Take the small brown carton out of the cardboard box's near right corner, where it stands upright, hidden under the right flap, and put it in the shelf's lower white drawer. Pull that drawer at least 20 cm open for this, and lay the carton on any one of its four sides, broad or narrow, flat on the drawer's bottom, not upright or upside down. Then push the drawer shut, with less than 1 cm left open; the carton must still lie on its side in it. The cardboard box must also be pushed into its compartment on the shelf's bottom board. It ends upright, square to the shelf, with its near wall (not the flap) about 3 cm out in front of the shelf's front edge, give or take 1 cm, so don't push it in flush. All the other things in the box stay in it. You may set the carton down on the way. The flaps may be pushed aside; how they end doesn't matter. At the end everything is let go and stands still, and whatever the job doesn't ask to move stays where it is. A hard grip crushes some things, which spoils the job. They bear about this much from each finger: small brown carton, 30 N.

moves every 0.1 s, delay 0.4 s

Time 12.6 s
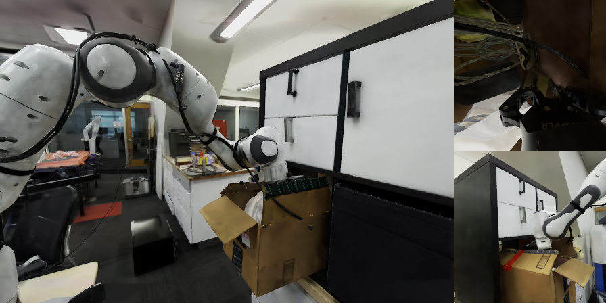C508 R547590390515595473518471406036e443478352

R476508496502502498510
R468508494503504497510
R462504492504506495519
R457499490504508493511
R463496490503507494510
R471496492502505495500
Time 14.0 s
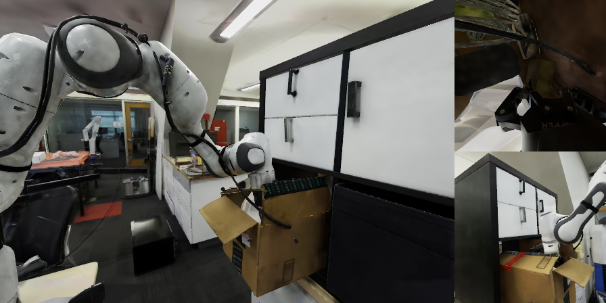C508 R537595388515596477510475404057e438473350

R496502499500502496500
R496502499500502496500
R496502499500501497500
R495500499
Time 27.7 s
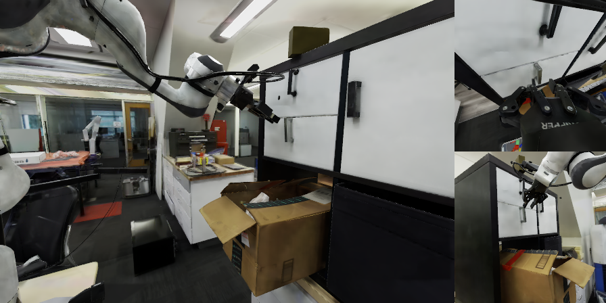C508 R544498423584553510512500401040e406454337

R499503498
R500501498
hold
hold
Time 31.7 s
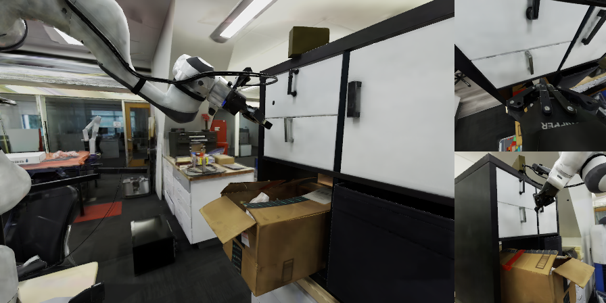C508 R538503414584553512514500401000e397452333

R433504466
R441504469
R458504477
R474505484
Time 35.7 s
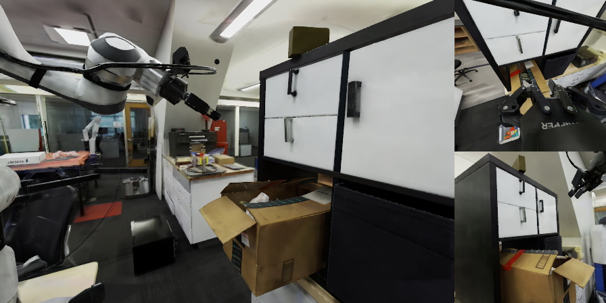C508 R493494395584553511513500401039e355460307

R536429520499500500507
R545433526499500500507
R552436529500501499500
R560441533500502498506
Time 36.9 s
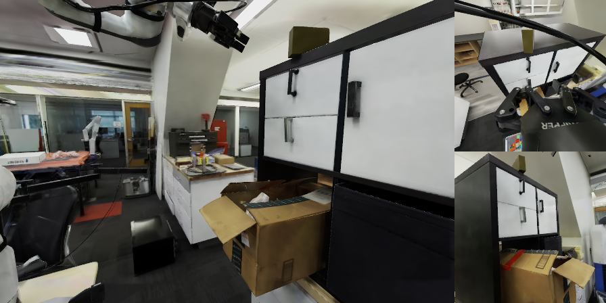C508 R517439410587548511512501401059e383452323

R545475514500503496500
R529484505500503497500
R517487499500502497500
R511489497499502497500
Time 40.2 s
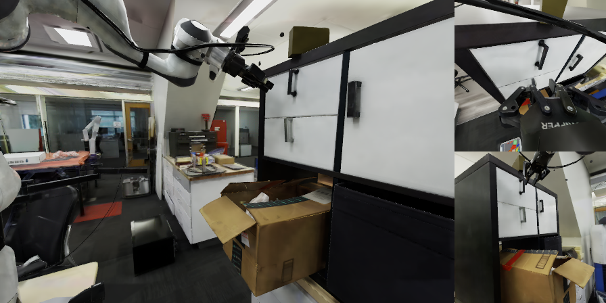C508 R538470422586551507510496401041e399452334

R533537508505499501500
R535528509505499500500
R537520512505499499500
R534514513505499499500
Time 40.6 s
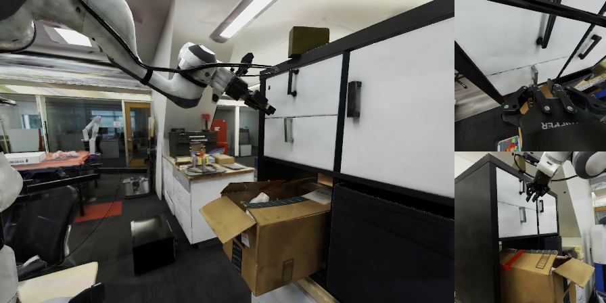C508 R541492420584553508512496401033e402453335

R531511513505500499500
R523506512505500499500
R516502511505499499500
R511500510505499499467
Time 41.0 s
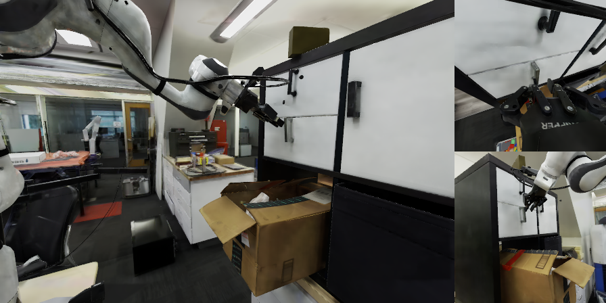C508 R549502420584554508513496401033e409455338

R508499508504499499467
R506499507504499499469
R507499503503501499479
R508499500503501499485
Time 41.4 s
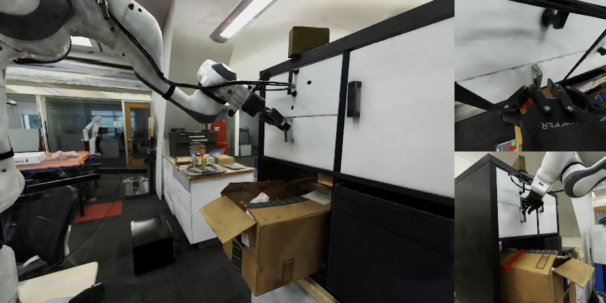C508 R554504422583554508512496401032e414457340

R508499500503501499485
R508499500503501499485
R508499500503501499490
R508499500503501499490
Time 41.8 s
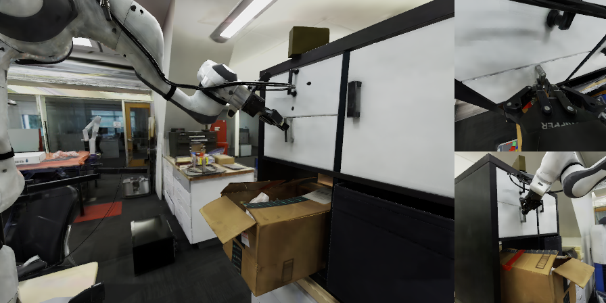C508 R554504423583554510514497401016e414457340

R508499500503501499490
R508499500503501499490
R508499500503501499490
R508499500503501499490
R508499500503501499490
R508499500503501499490
R508499500503501499490
R508499500503501499490
R508499500503501499490
R508499500503501499490
R508499500503501499490
R508499500503501499490
R508499500503501499490
R508499500503501499490
R508499500503501499490
R508499501503495498490
R508499502504489497490
R508499503504483496514
R508499504504478496511
R508499503503483497511
R504502502501490499505
R497504504500494500473
R495503504500497501473
R495502503501497501475
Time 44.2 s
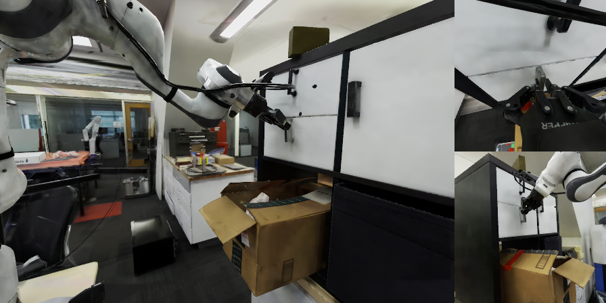C508 R556503423583551523527499404025e415457339

R497502499500499501484
R497502499501499501485
R497502499501500501485
R497502499
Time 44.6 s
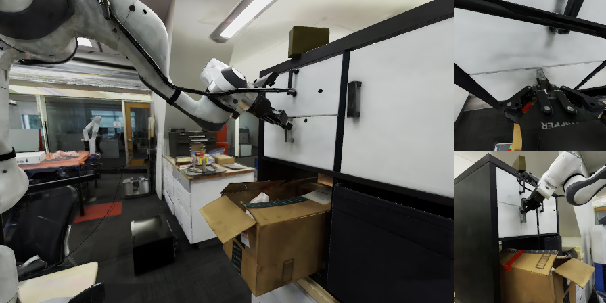C508 R557503425582549529533499406016e416457338

R497502499
R497502499
R497502499
R497502499
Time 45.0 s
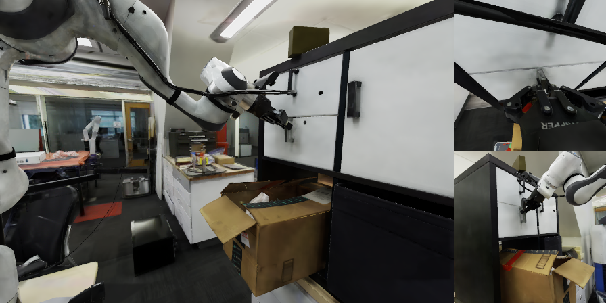C508 R557503425582550529534499406016e416457338

R497502499
R497502499
R498502499
R498502499
R499502500
hold
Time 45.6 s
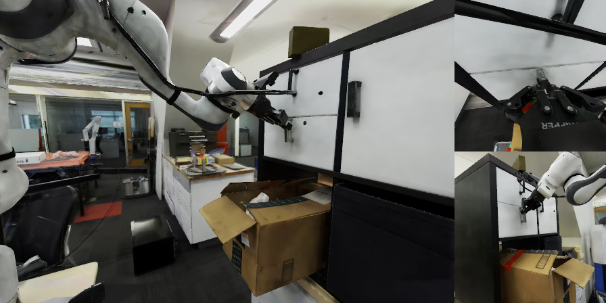C508 R557503424582550529534499406016e416457338

hold
hold
hold
hold
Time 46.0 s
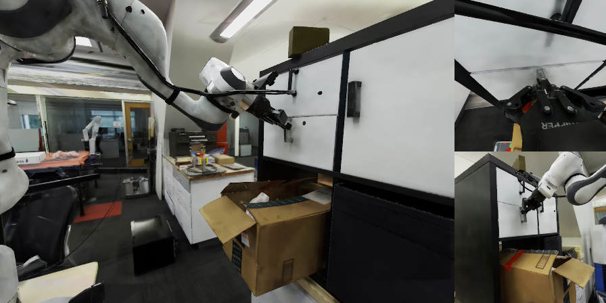C508 R556503424582550529534499406016e416457338

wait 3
R493502496
R486501493
R477501488
R470501484
R458501477
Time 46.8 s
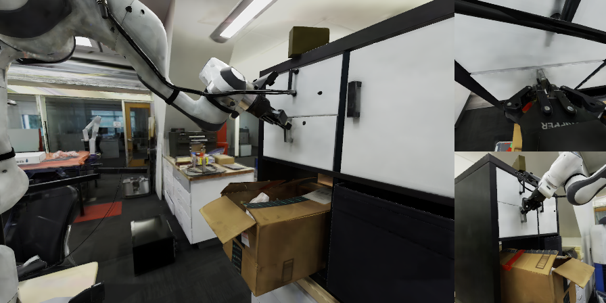C508 R556503424582550529534500406016e415457338

R448501472
R440501468
R436501466
R434501464
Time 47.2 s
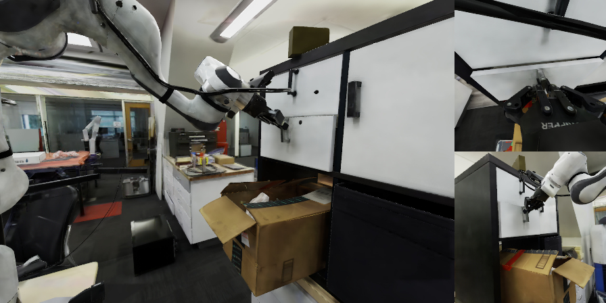C508 R552503422581550529533501406016e411455336

R433501464
R433501464
R433501465
R434501465
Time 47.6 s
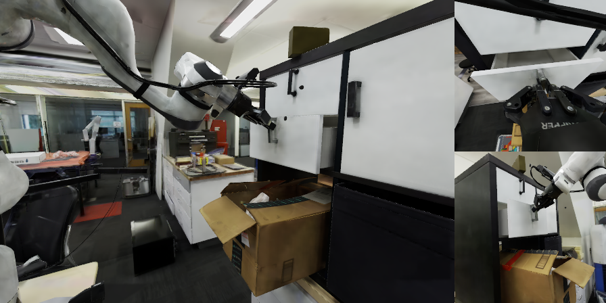C508 R538503414581550530533501406016e398452330

R435501466
R440501469
R445501471497498499490
R461501480497498499490
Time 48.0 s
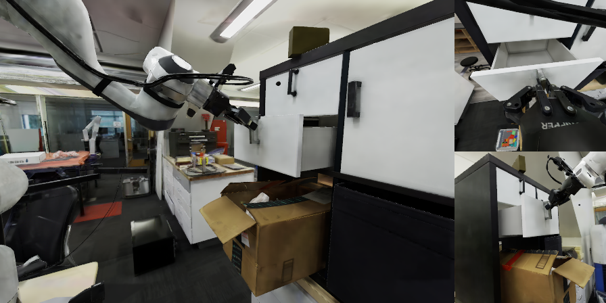C508 R521503405582550529533502406017e380452322

R475501488497498499490
R488501495496498500490
R495501499496498500490
R499501501496498500490
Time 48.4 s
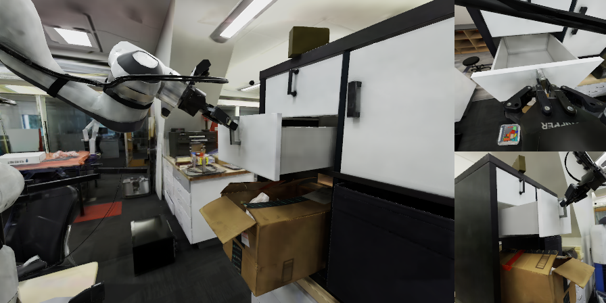C508 R505503397582549530532503405017e365455313

R500501501495498500490
R500501502495498500490
R500501502496498500490
R501501502496498499490
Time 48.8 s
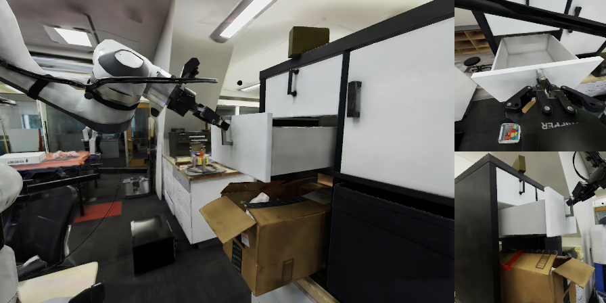C508 R500503394582549530532504405017e360458308

R501501502496499499490
R501501502496499499490
R501501502496499499490
R501501502496499499490
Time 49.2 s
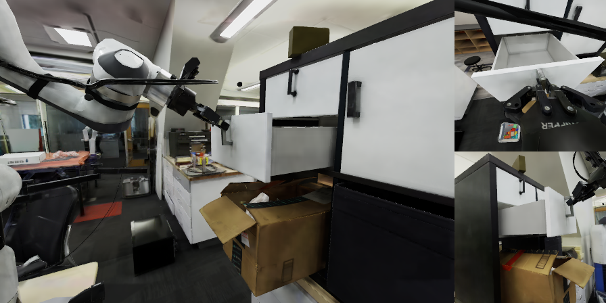C508 R500503394582549530533503406017e360458308

R501501502496499499490
R501501502496499499521
R501501502496499499521
R501501502496499499521
R502495503497498498515
R504487503497498497506
R505485503498498497500
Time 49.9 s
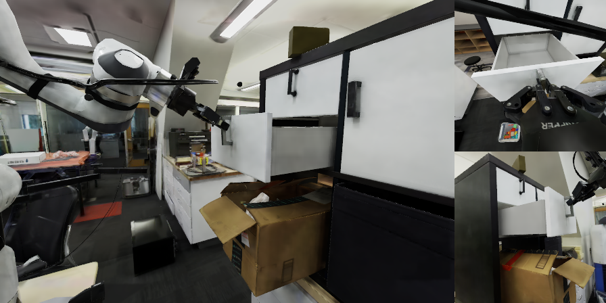C508 R500504394581550530533503406020e360458308

R505486502498499497500
R504490501
R503495500
R502499500
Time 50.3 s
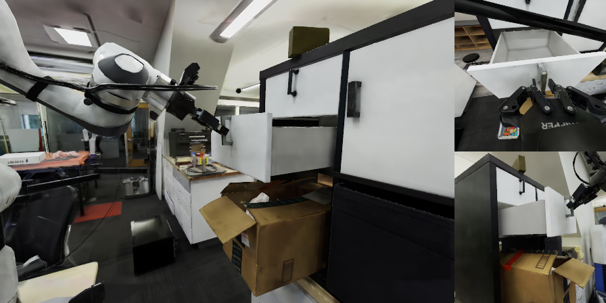C508 R499506394581551530533502406038e360458307

hold
hold
R491490499
R481479498
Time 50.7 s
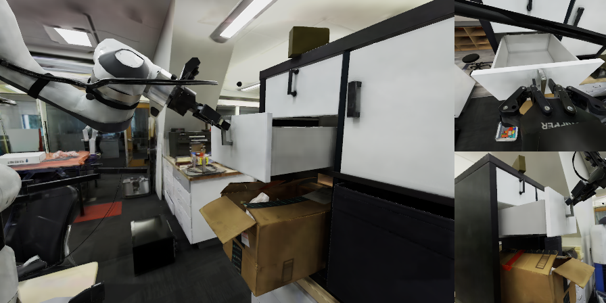C508 R500503395582550530534500406038e360458307

R477461498501501500500
R476448497501503500500
R487436497502506501507
R497430500502508502507
R507427504501509502507
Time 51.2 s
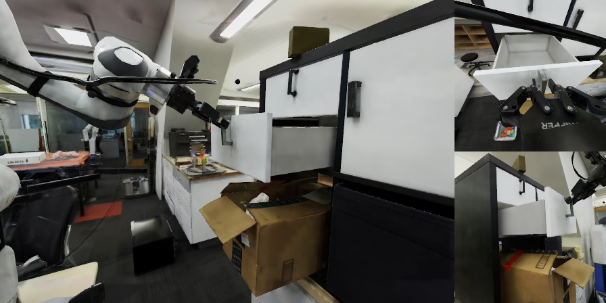C508 R499501395582550528534498406038e360459305

R513427509500509503500
R522430515500509502507
R529433521500508502507
R538437526501508501506
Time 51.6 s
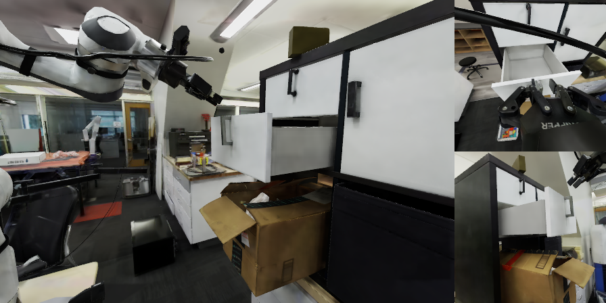C508 R495482395583550523527499404044e358461299

R546440528501508501500
R555445531501507500506
R561449533501506499506
R565454535501505497506
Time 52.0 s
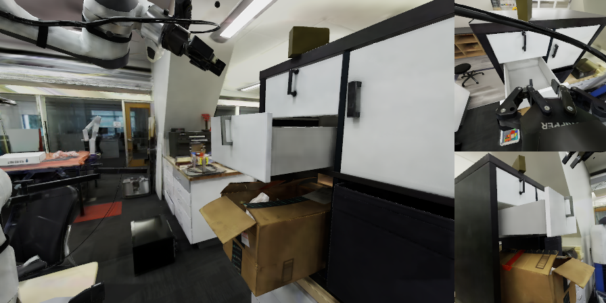C508 R498460397585550516519499402052e363458304

R568456536501505496500
R570457535500505495506
R570456535500505495506
R571455535501505494505
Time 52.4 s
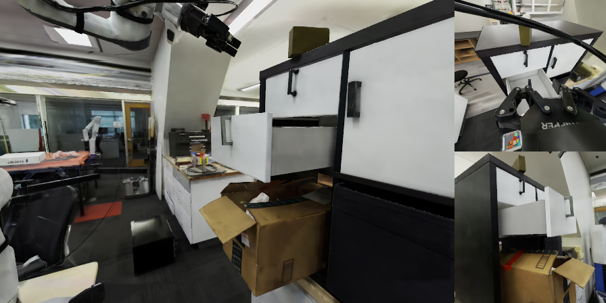C508 R511444405587548511513500401058e376453316

R571454535501504494500
R554466525501503496500
R537477515501502497500
R522485506
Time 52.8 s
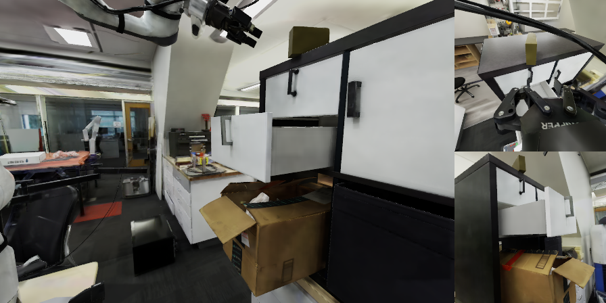C508 R528433415589545508509500400064e393452330

R511488500
R505490498
R503492497
R503495498
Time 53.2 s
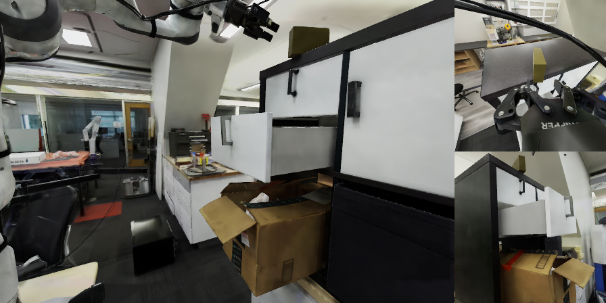C508 R542426422591542506507500400064e409456342

R503499498
R503501499
R502502500
hold
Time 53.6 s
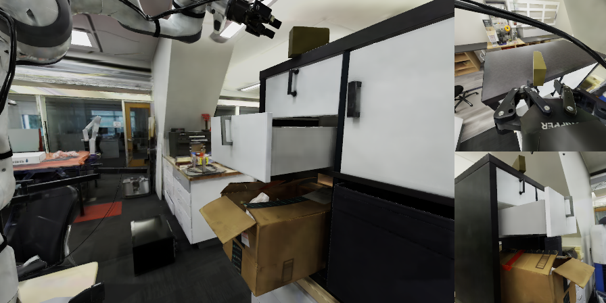C508 R543423422591541506506500400064e411457344

hold
hold
hold
hold
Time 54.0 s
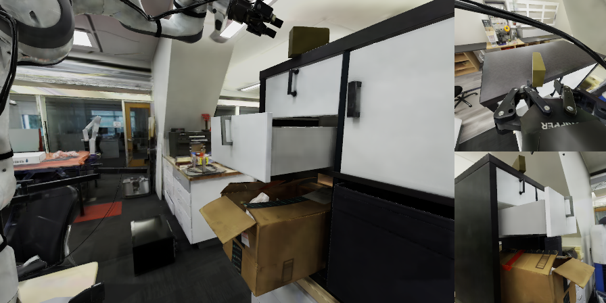C508 R544423422591541505506500400064e412457344

R514502501
R529505502500501500500
R541508503
R549510506
R544510507500501500492
R536508507501500500492
R522504507501500500493
R510500505
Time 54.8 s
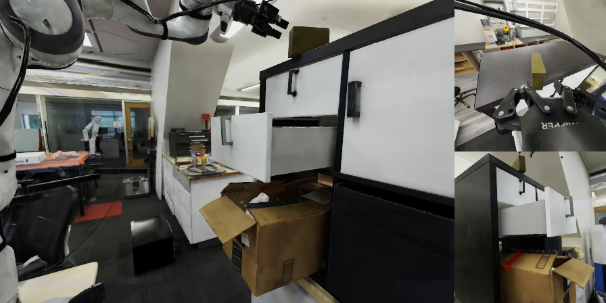C508 R550425421591541504505499400064e417459347

R502497504501499501482
R499497502501499501482
R497498502501499501482
R497501503501499502489
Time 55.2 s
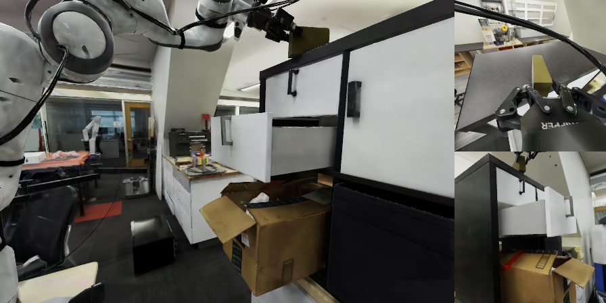C508 R561428422592540503504499400056e426465352

R498502503
R498502503
R499502503
R499502503
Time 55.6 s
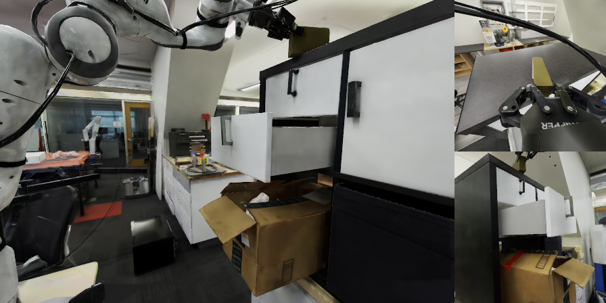C508 R562427422592540503504500400039e427466353

R500502502
R500502501
R500502500
R500502500
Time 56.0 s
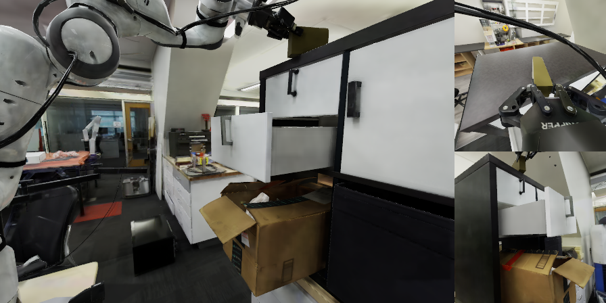C508 R561427423591541504505500400039e427467353

R493492498
R486483496500501500500
R465483493500504501500
R448484489500506501500
R433488485500509502500
R424493479499512502500
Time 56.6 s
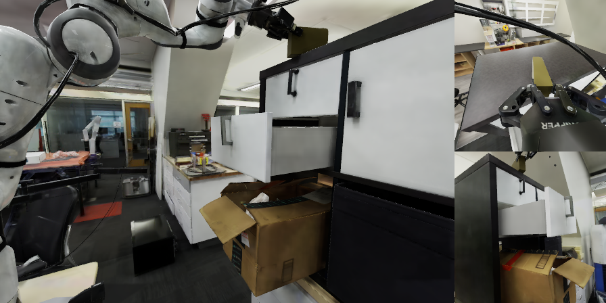C508 R560427423591541504504500400039e427466353

R419500475499513502500
R418504474499513501500
R432524476499511502500
R445541477499510502500
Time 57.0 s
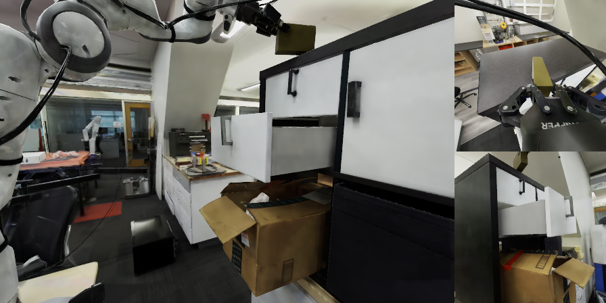C508 R548423424590545501501501400039e421463352

R467559479499508501500
R482570481499506501500
R491574484499504500500
R495574485500502500500
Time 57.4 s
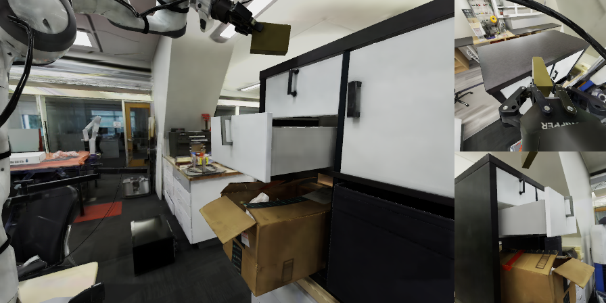C508 R527426421586550493492501400039e408456346

R496573485501501500500
R495572486502501500500
R494571487503500500500
R493571488503500501500
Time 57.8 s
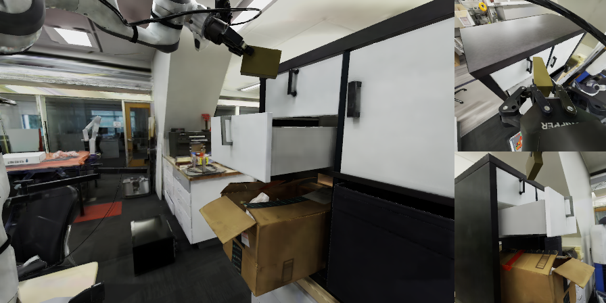C508 R522446420582556488486498401039e400453339

R493548488
R493526489503499498500
R493506490503499497500
R493496491503499496500
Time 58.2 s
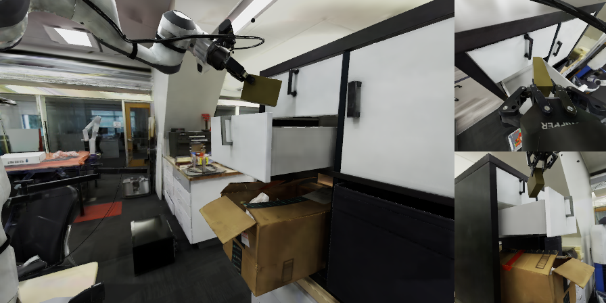C508 R523469419579559486485497401039e397452336

R493495492503499496500
R494496493502499496500
R495499493501500497500
R497502495
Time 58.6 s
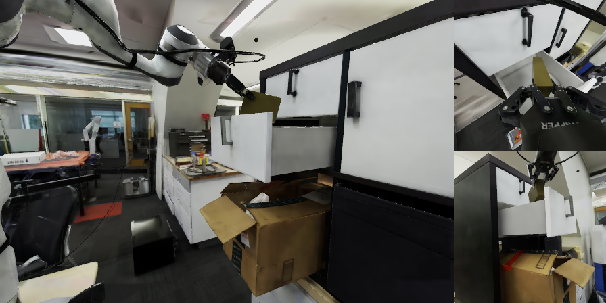C508 R523479418578561486485497401039e396452334

R499503498
R501503500
R502501501
R502500501
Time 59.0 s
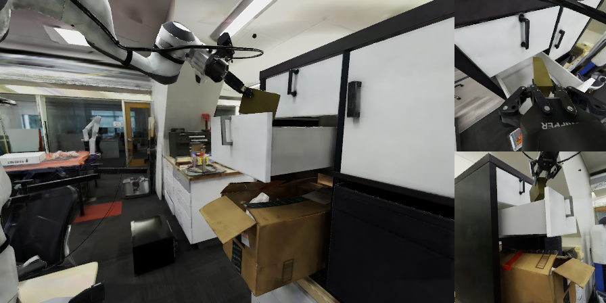C508 R521477416579560488485500401039e394452332

R502498502
R502499502
R502499502
R502499502
